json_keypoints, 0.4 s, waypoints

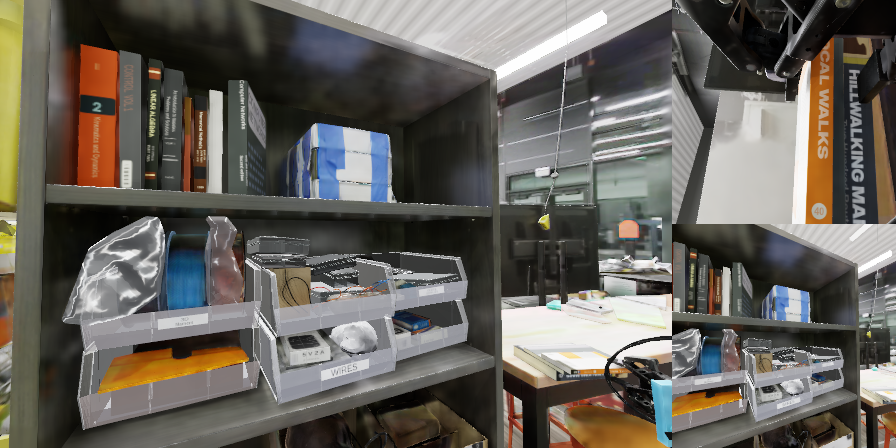R 578 224 48, 48 88 -3, 2 -4 -100, 49. Camera -534 89 446, 61 79 3, 79 -61 0
{"arm": {"points": [520.3, 119.2, 51.4, 577.7, 225.5, 82.6, 578.8, 223.0, 14.1]}}

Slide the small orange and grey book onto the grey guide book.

{"arm": {"points": [482.0, 83.0, 42.8, 535.4, 191.1, 75.0, 544.4, 185.1, 7.5]}}
